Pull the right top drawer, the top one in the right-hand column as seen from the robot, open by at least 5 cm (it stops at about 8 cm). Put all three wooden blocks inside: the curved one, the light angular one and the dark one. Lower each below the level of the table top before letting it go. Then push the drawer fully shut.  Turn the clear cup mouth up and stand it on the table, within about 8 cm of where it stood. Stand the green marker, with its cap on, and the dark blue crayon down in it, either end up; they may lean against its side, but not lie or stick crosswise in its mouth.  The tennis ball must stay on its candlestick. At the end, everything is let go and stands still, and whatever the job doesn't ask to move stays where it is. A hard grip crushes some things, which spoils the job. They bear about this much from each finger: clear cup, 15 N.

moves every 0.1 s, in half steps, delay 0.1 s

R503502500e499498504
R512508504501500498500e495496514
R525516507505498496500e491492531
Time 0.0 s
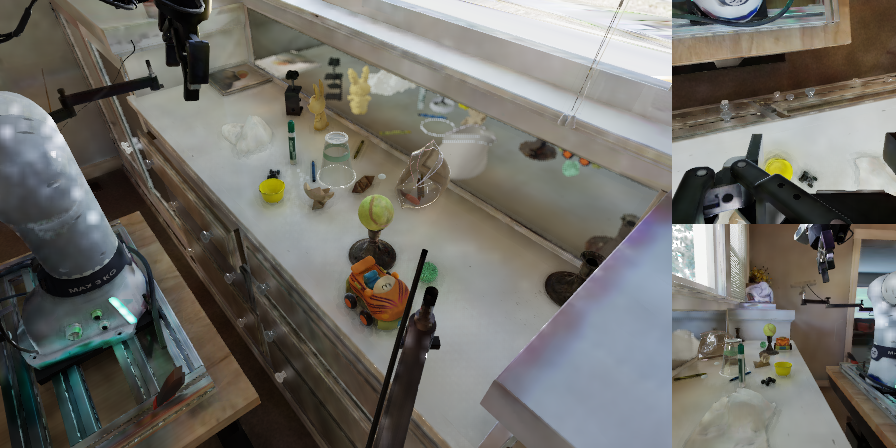C544 R435569402469595508449476583088e357506330

R544528508509498492500e486486552
R561542509513498490500e480482575
R576554505514496488500e480478598
R591566496515496487500e487474613
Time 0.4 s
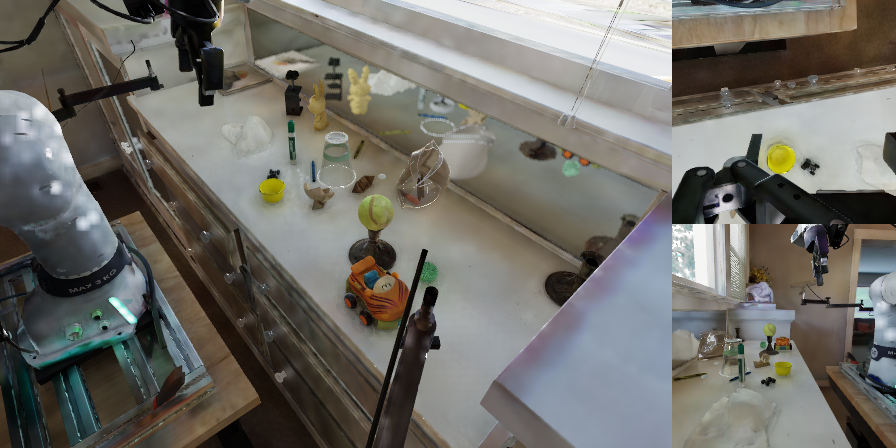C544 R441573403473596511447476581088e356505336

R604576486515496484500e498472624
R613584470515496481500e512472630
R620592451513496480500e528472632
R621600431510496477500e543474628
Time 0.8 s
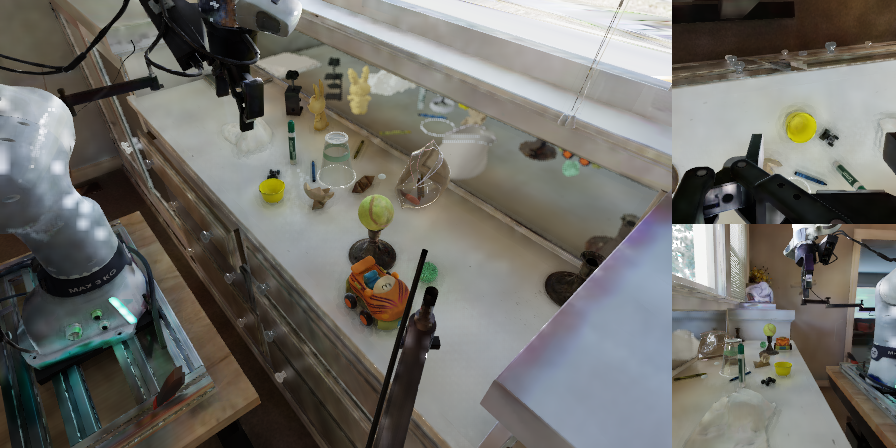C544 R456583401482597518444475579088e356501352

R616604410508496476500e559476620
R608608391505496474500e572480610
R596608374502496474500e583482596
R581606361499496474500e589484581
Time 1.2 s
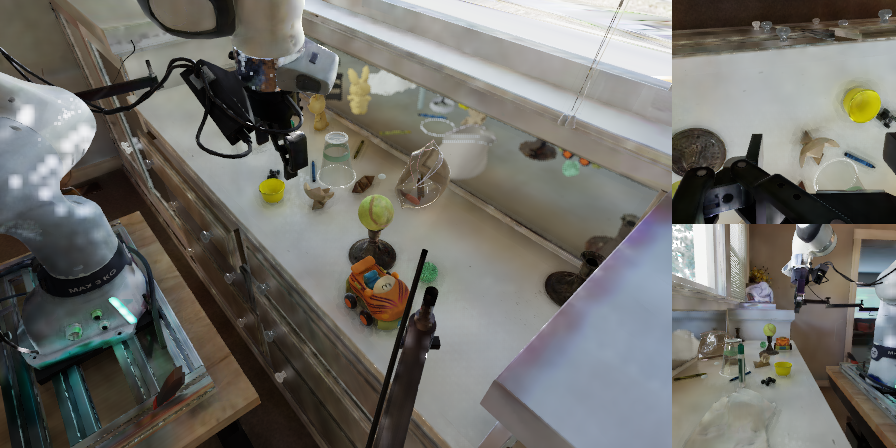C544 R474599387493598521440480577088e364497369

R563602352495496476500e594486564
R545596348494498478500e596488548
R528590351492498481500e593492533
R512582358491498483500e587494521
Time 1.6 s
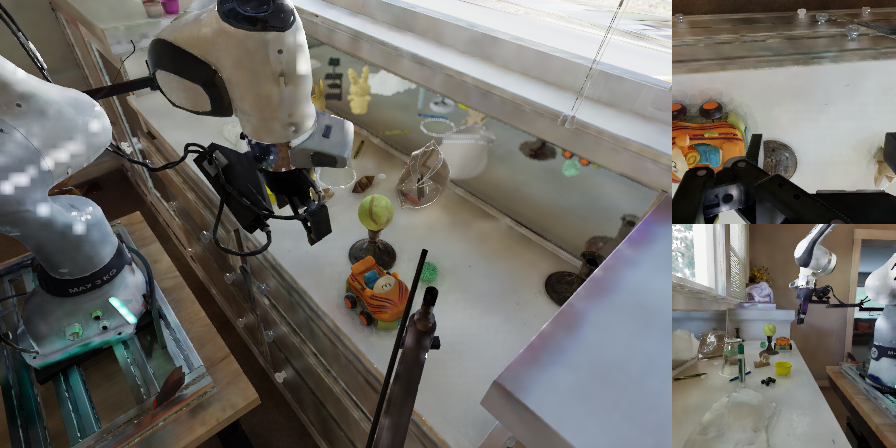C544 R483614365505598519438488577088e378495378

R503572371489498484500e577496511
R493560387488498486500e566496502
R489548406488498489500e553498500
R487536428490498493500e540500500
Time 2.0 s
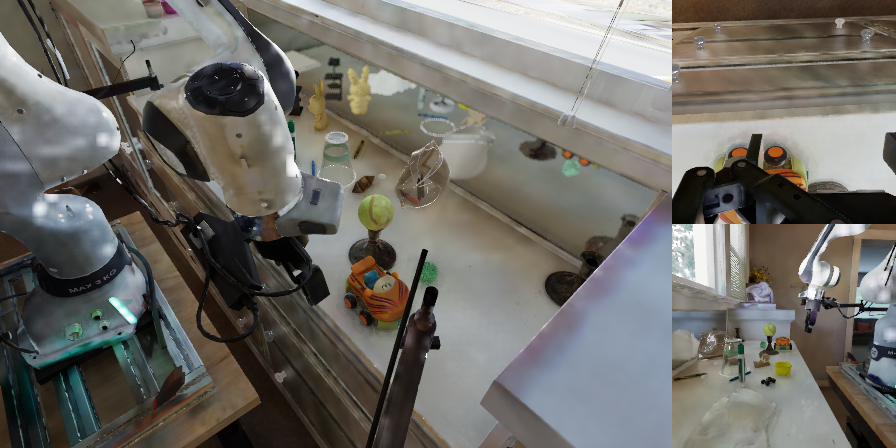C544 R483625345511598514438496578088e389494380

R492524451492498494500e527500501
R496512472496498495500e515500504
R501504486
R502500491
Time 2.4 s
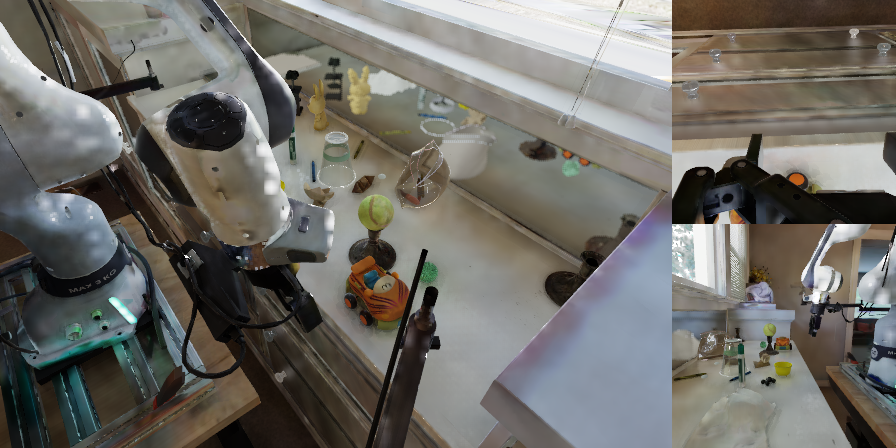C544 R481629338513599511437499578088e393494379

R503500492
R503500492
R502500491
R500500493
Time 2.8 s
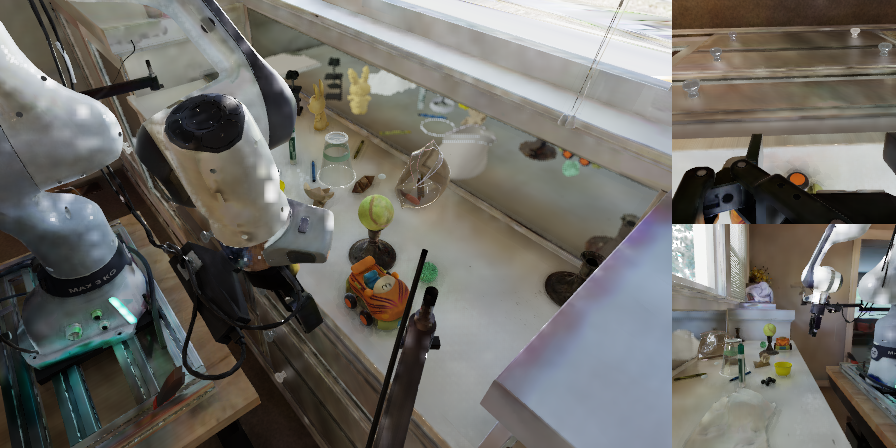C544 R482629338513598511437500578088e394494379

R499500494
hold
hold
hold
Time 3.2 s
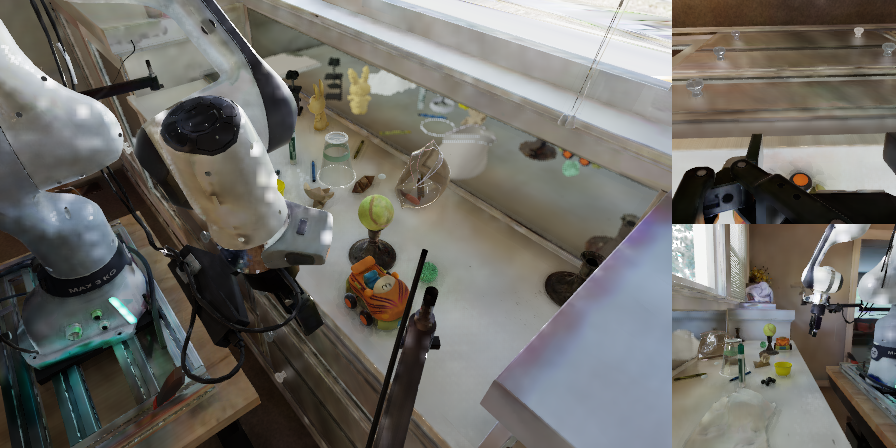C544 R482629337514598511437501578088e394494379

hold
R515520487501500498485
R531540473502500497485
R545562464506500495488
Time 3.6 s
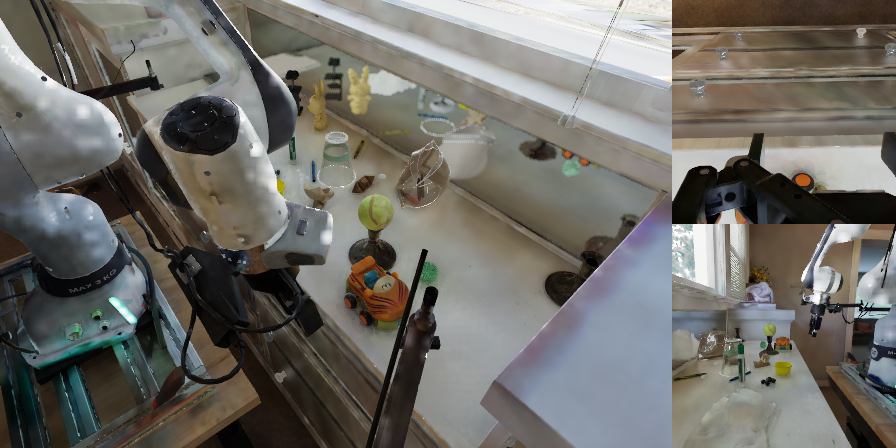C544 R482630336515598510437502577081e395494378

R542556474510500497500
R553564473514500495490
R561568469514500495489
R565570467512500494491
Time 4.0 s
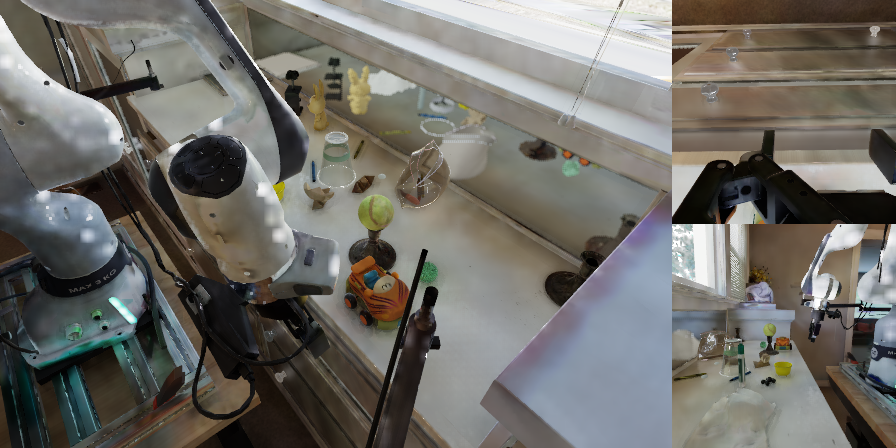C544 R486637331518598510437503578067e405493366

R566578462515500494494
R566582460515498494494
R556572462514498495495
R557576461512498494500
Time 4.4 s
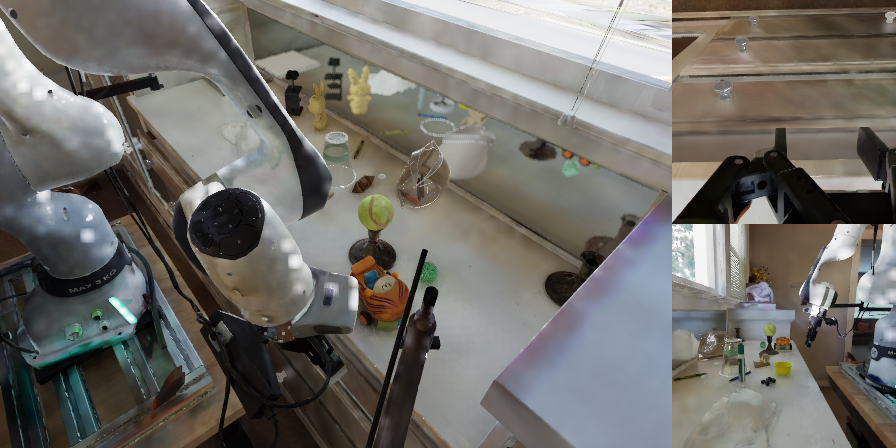C544 R494646326521597515438502578057e415496350

R559580459510498493500
R549572465510498493500
R552578462510498493500
R554582458512498491500
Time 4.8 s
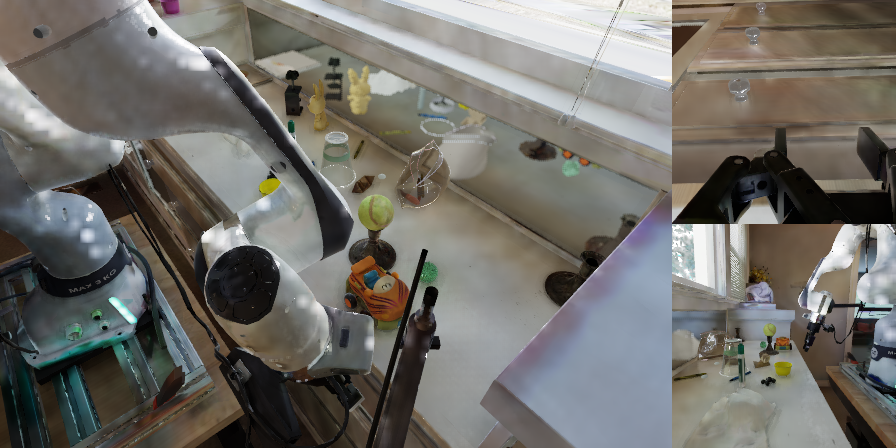C544 R500654321525595518438501578057e423503335

R553580460512498491500
R556586457512498491500
R557592455513498490500
R554586458512498491500
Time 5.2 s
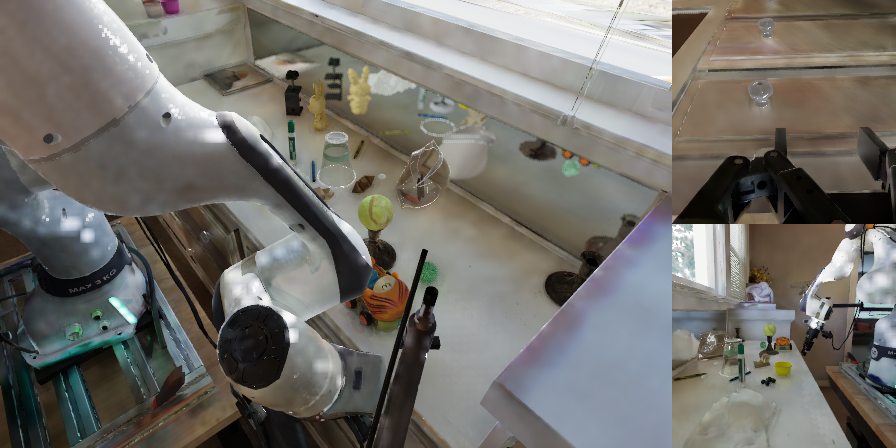C544 R507663316530593523438501578057e428512322

R555592461512498491500
R555598464512498491500
R546586470509496492500
R541590483506496495500
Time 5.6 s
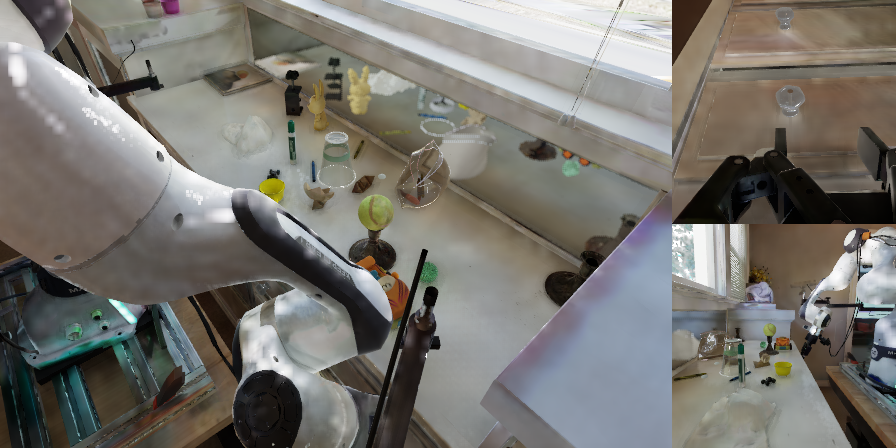C544 R514672310535590527438500579057e431523311

R535592497504496498500
R531590509
R528590516
R525584519
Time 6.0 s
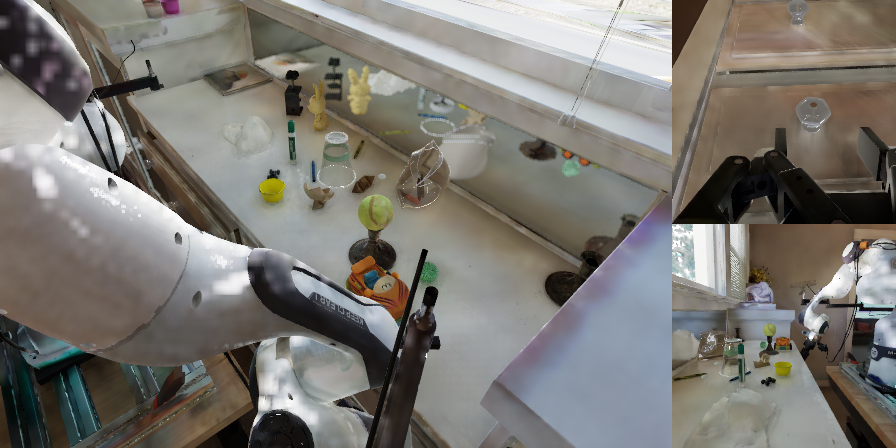C544 R519681309538588530438500579057e434533304

R522580517
R514564511
R506548505
R500536500
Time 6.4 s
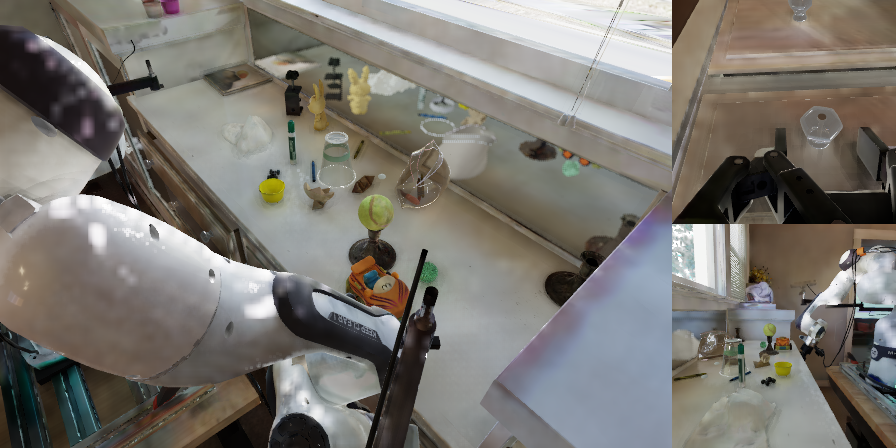C544 R522688312538587530438499579057e438540302

R494530498498496503500
R493528500498496503500
R492528501498496503500
R493526502499496504460
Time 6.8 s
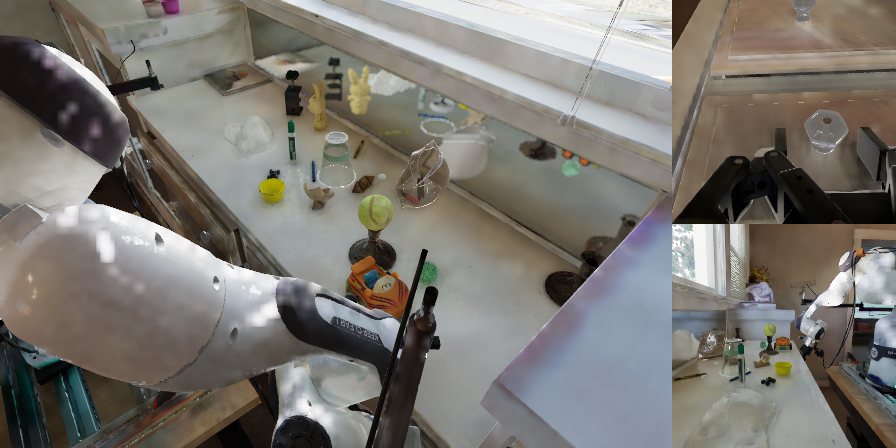C544 R523690312538588530438500578057e438542302

R496520502499498504460
R500510503500500503460
R503500502502502501460
R502496501502502501466
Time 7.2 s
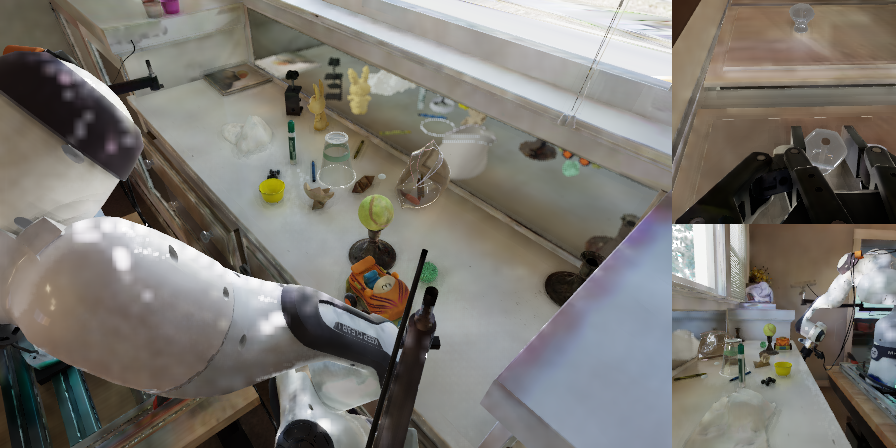C544 R522693312536588530436500577033e440544302

R503494500502502501467
R503494500502502501467
R503494500502502501467
R503494500
R503494500
R503494500
R503494500
R490490490
R477486480
R459486464
R439486448
R422486433
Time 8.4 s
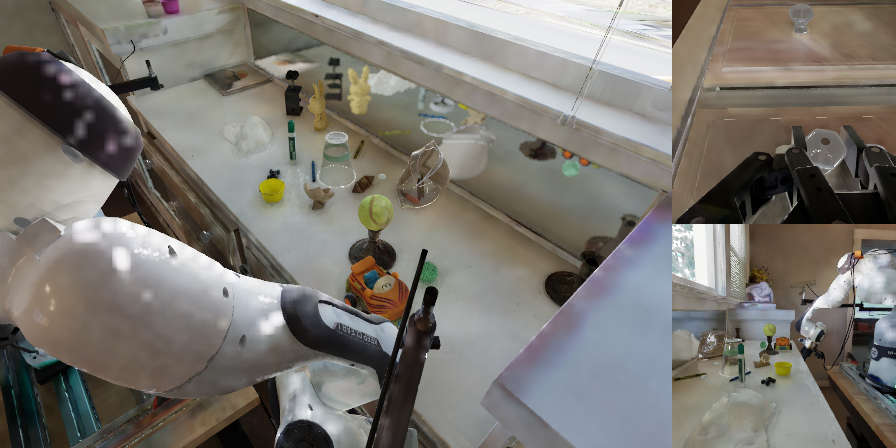C544 R521693312536588530436500577033e439543302

R410486424
R403486419
R403486419
R426486436
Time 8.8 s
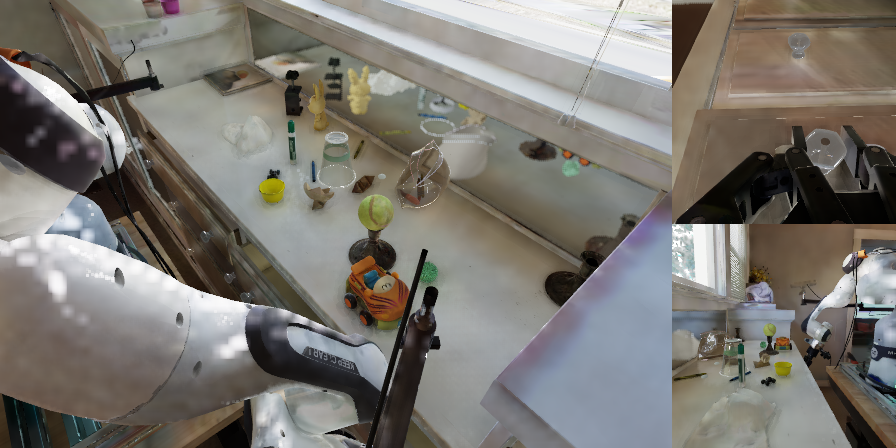C544 R513693304536588530436499577033e433542298

R448486456
R468486473
R482486484
R487486488500502500526
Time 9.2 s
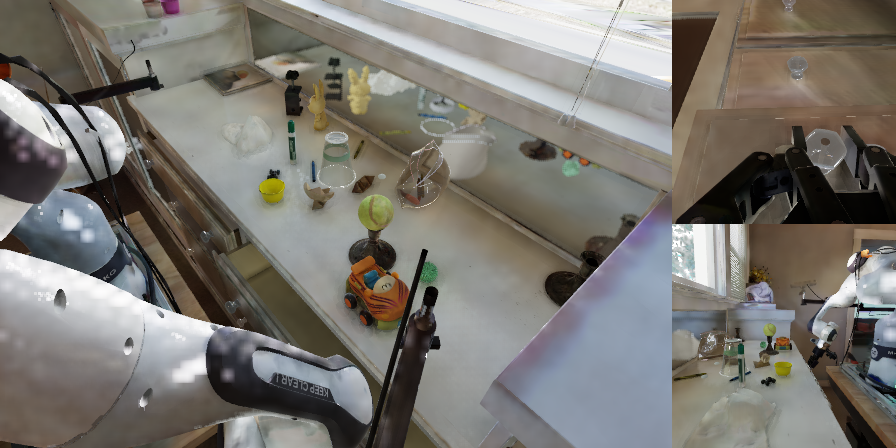C544 R506693299536588531436499577033e428541296

R487486488500502500526
R487486488500502500526
R491486496500502500519
R496490512503498500509
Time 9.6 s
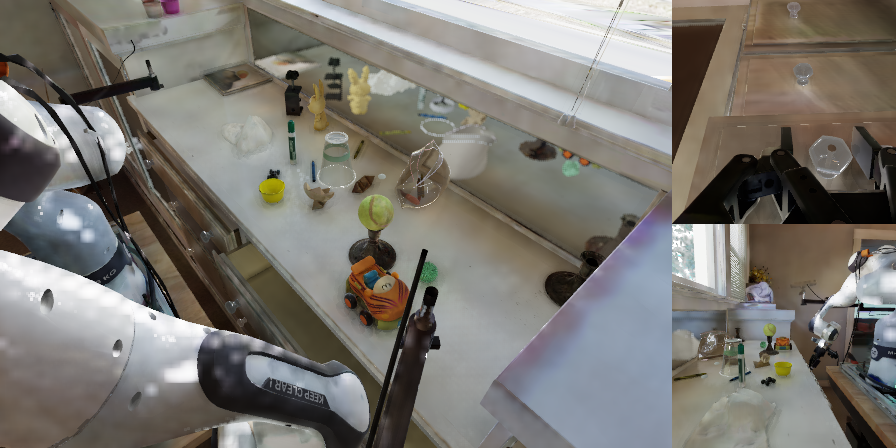C544 R505692295536589529438500578054e427540296

R500496523
R506498522
R506500515
R507500508
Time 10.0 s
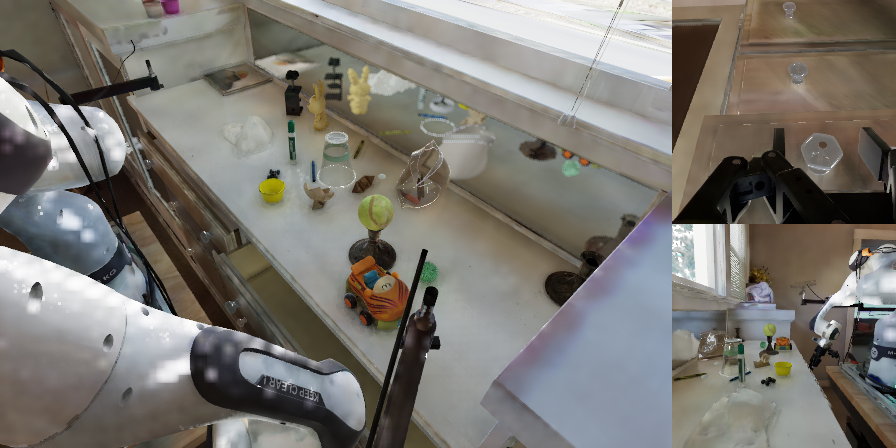C544 R504691297536588530437499578059e426539296

R506500502
R504502498
R504502498
R491470488
R477438480
R469408494496500502500
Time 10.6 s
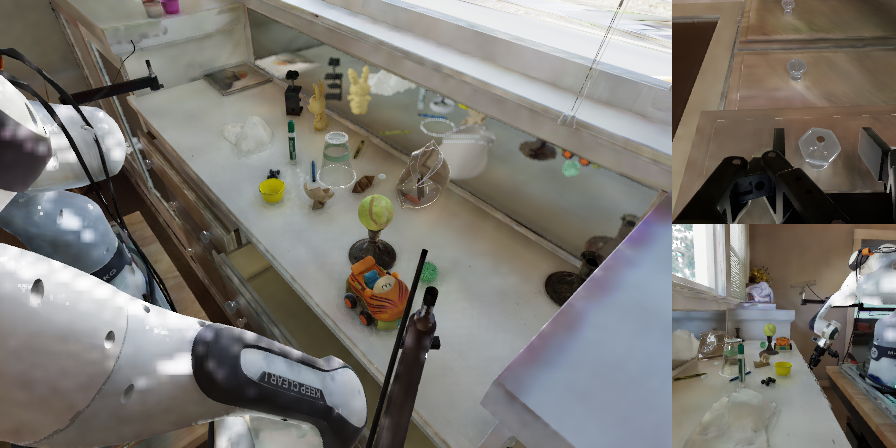C544 R504690297536588530437499578059e426537297

R462388511494500505500
R460378550491500508510
R461376581489500514510
R462374599487502518521
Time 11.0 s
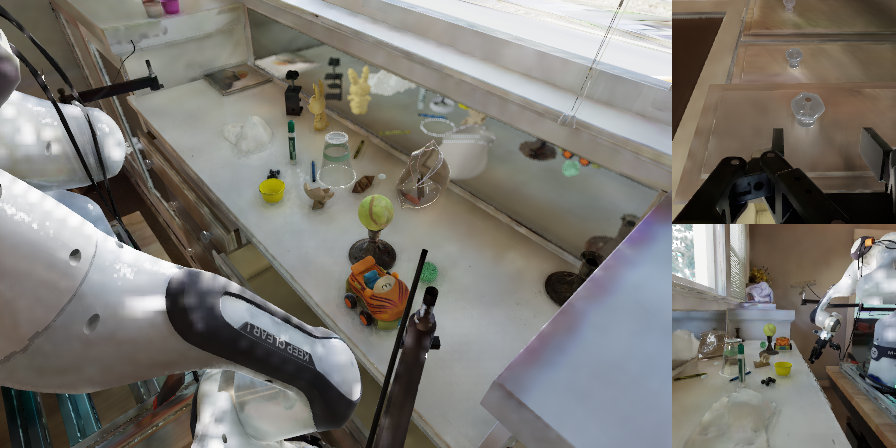C544 R502676299535589528436501577065e423525304

R462372602485504519512
R466368597483504519511
R468364591483504519500
R470360585480506520507
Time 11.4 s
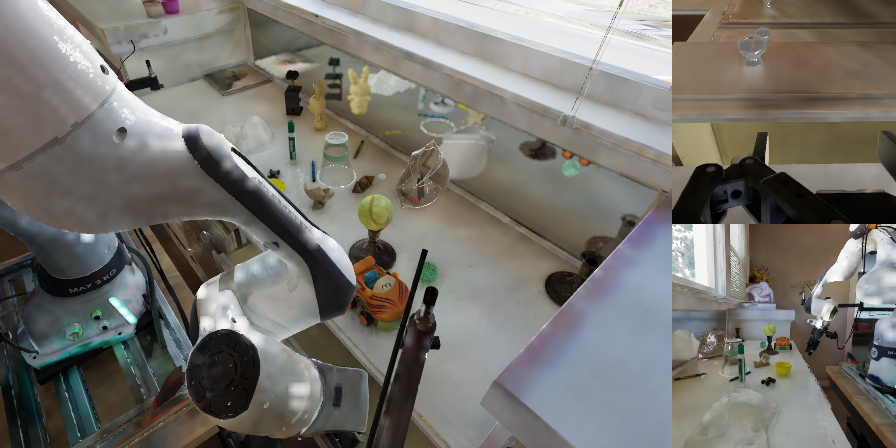C544 R500659315528593524435500576081e422508324

R471356581480506520507
R473356578480506520506
R471356574478504519500
R472358569477504520500
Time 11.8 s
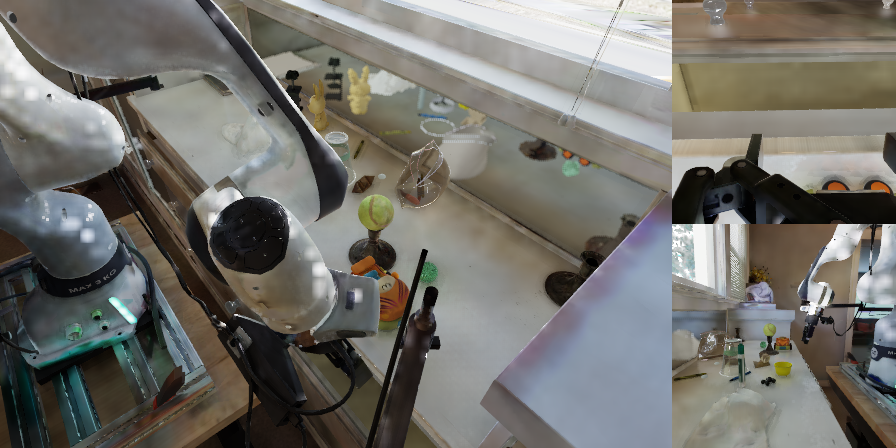C544 R499640330520596519435499576088e414496352

R474362568475504519500
R478402541479504514500
R481440515483506509500
R485476493488506506500
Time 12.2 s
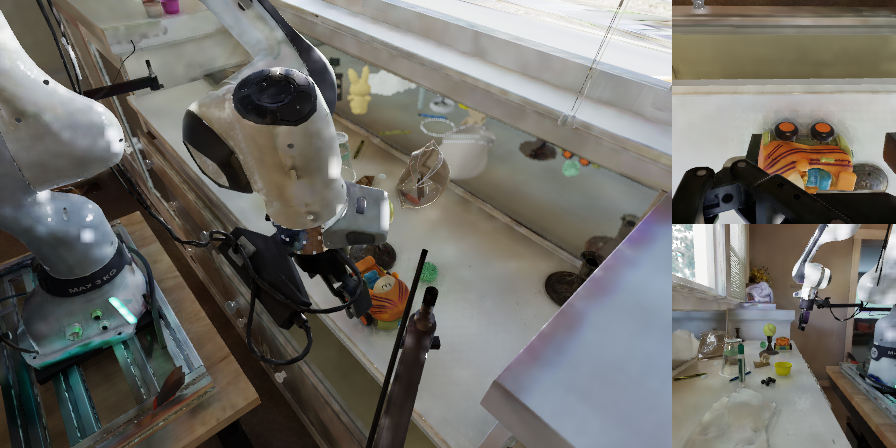C544 R497622341513598512435499576088e400494375

R489494484492504504500
R497502485495504504500
R500500487
R504498488
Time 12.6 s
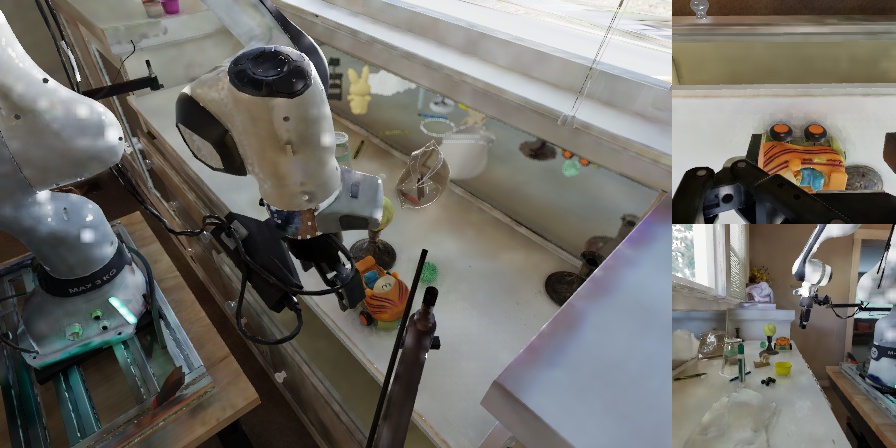C544 R495620341512599509436500577088e397494380

R507498490
R508498493
R508498496
R508498499
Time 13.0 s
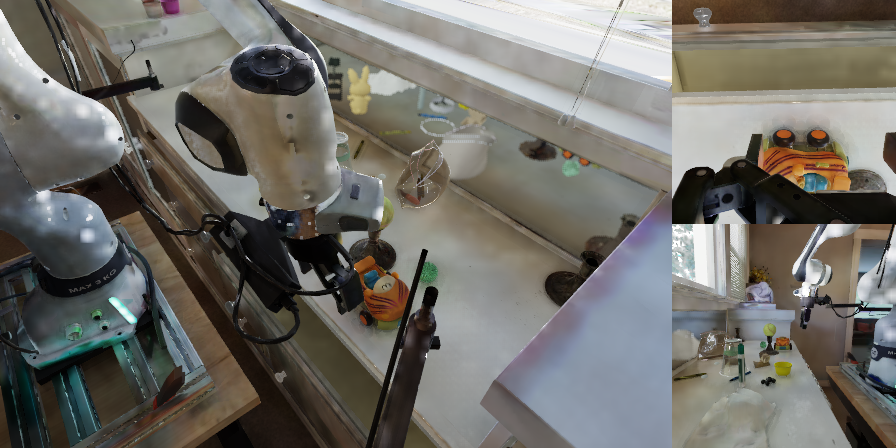C544 R494620340511599508437501577088e397494380

R507498500
R506500499
R504502501
R503504500
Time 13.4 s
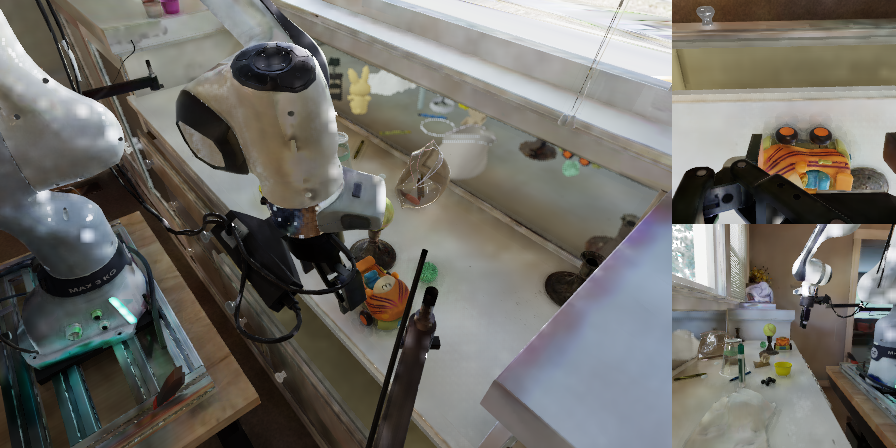C544 R495620340511599508437501578088e397494380

R502504501
hold
hold
hold
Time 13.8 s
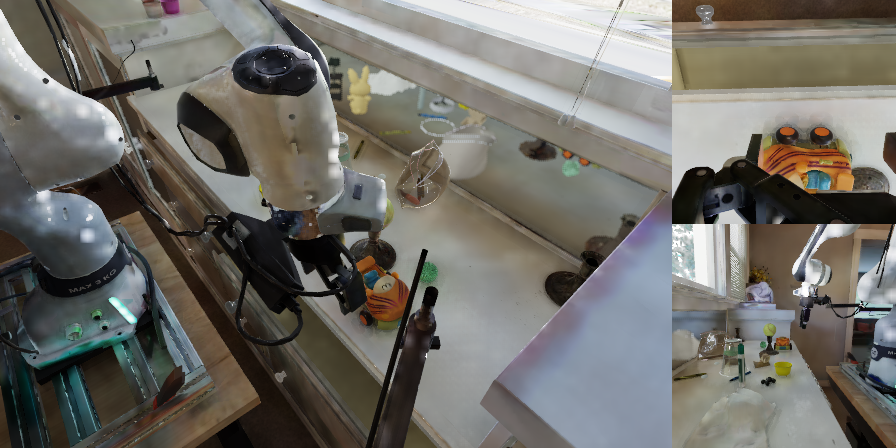C544 R495620340511599508437501578088e398494379

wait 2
R495498529499496502500
R492498560497492500500
R487496586496490502500
R485494579496492502500
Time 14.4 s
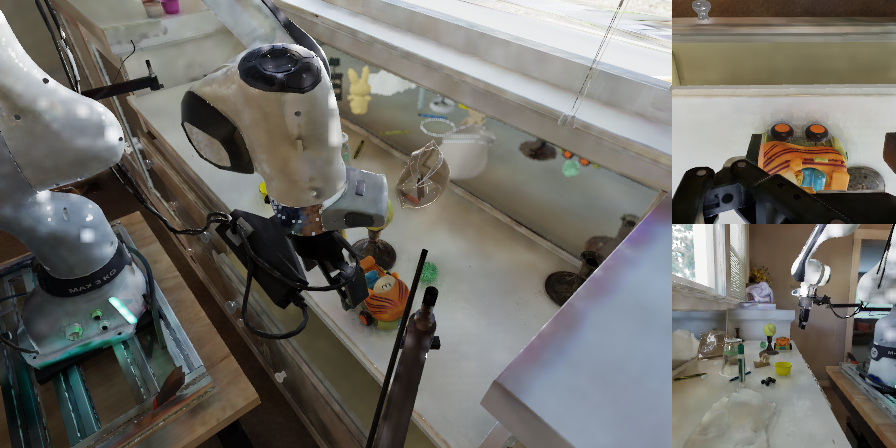C544 R496621343511599508435501576088e397494380

R477490583496492502500
R471490588496492502500
R467490596497492500500
R464490603497490500500
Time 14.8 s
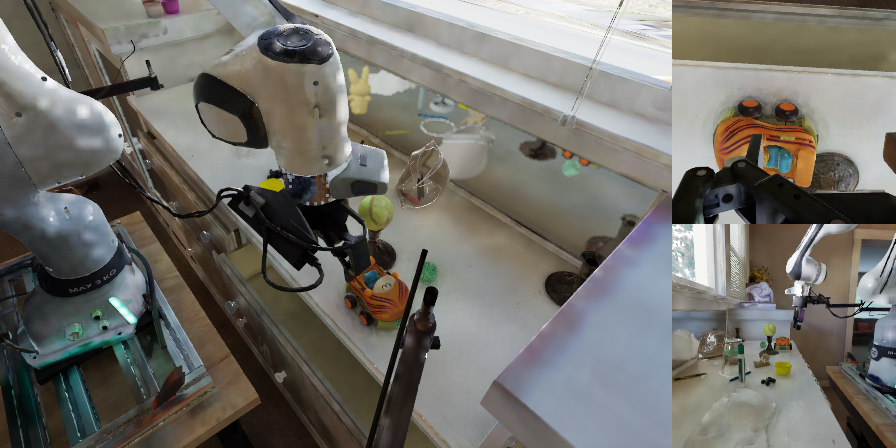C544 R496620355509599507430501572088e394495383

R461488604497490500500
R463488588497492500500
R463488585498492499500
R462488587498492499500
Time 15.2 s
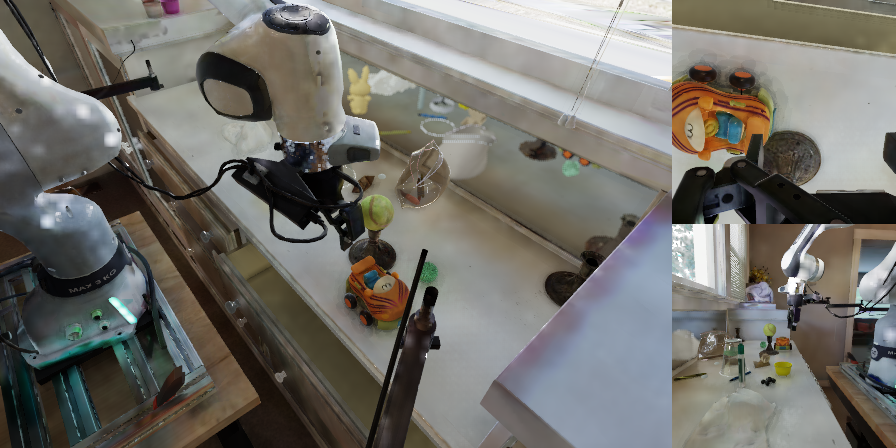C544 R493620370508600505426502567088e388497388

R466492567501494498500
R465492572501492498500
R463492578504490498500
R465496592504488498500
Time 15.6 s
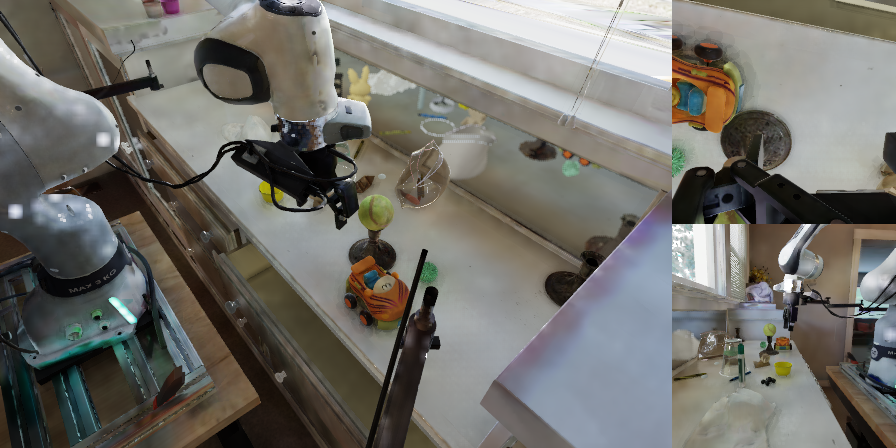C544 R491619379507600505423503563088e383498391

R466500600504486498500
R471500584504490498500
R479504584504490498500
R489506587505488496500
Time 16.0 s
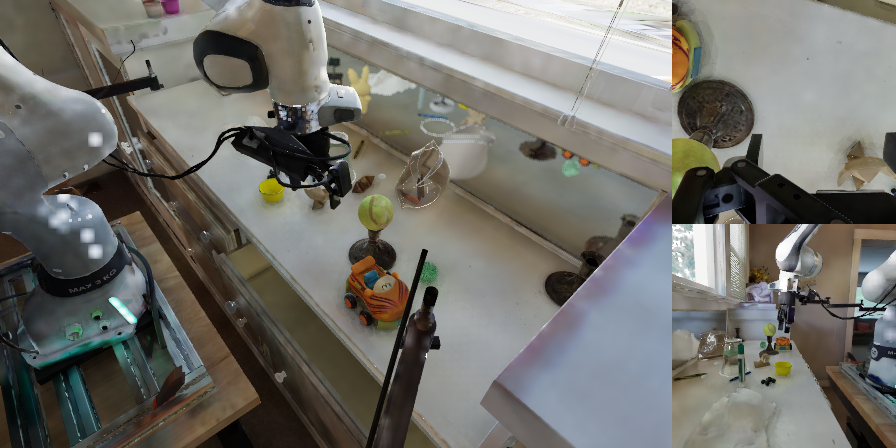C544 R487620393507600507418502556088e379499392

R494506591507488498500
R495504572507492498500
R498508566508494499500
R501508561508494499500
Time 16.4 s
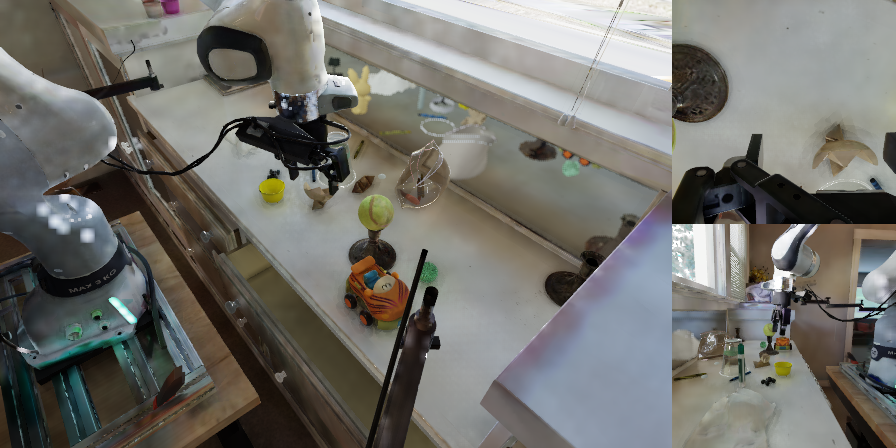C544 R486621403507600507414503551088e378499392

R502510560508494499500
R500510556508494499500
R501508548508496499500
R501506538507498500500
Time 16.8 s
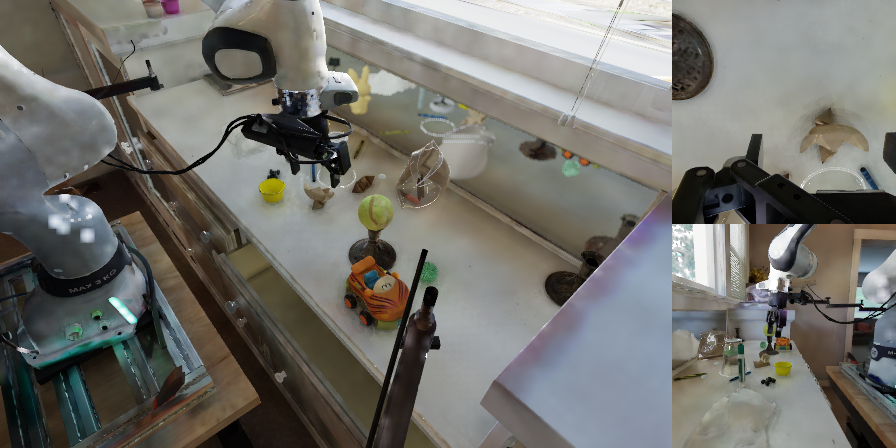C544 R487622410507599508412502547088e381498391

R502504534507498500500
R501504531
R503504530
R502506527504500501500
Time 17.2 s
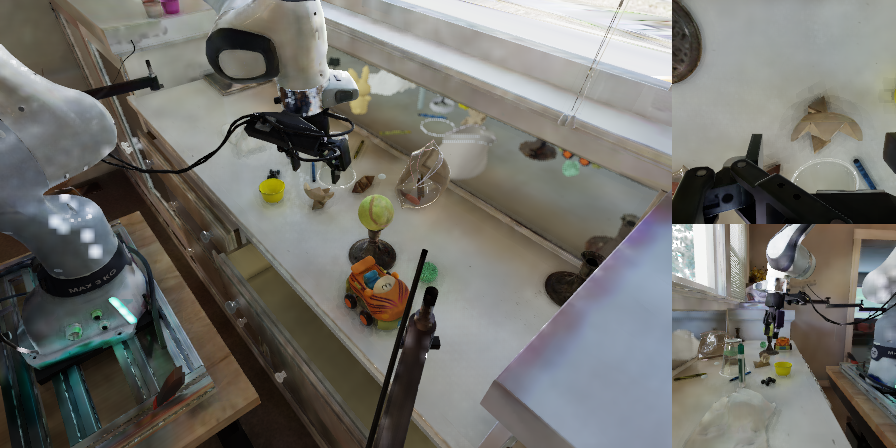C544 R487623414507599510411501545088e383498390

R503504520
R502502514
R501500508
R501500506
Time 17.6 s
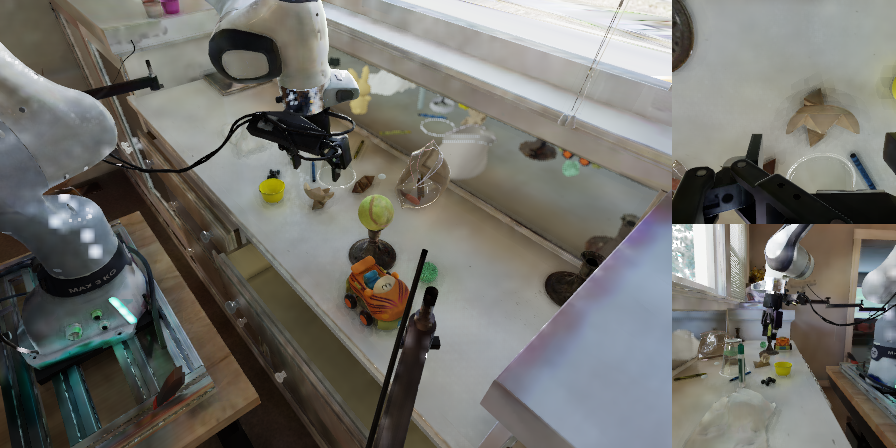C544 R487623417506599511411501545088e384497390

R501500506
R502500504
R502500504
hold
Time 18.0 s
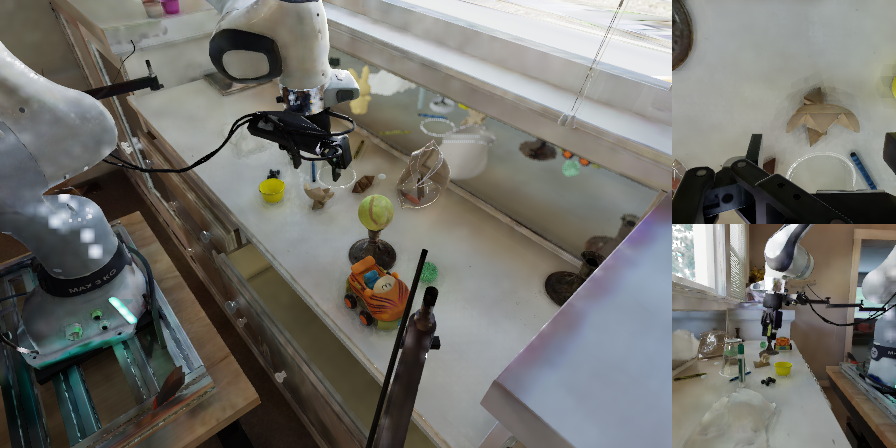C544 R487623417506599511411501545088e384497390

hold
hold
hold
R498512513
R497524523
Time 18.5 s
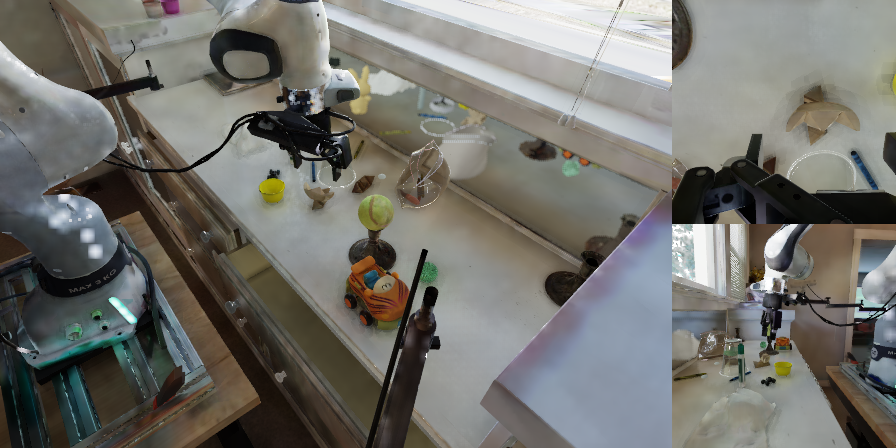C544 R487623417506599512411500546088e385497390

R496536532
R496542535
R498548529
R501554521
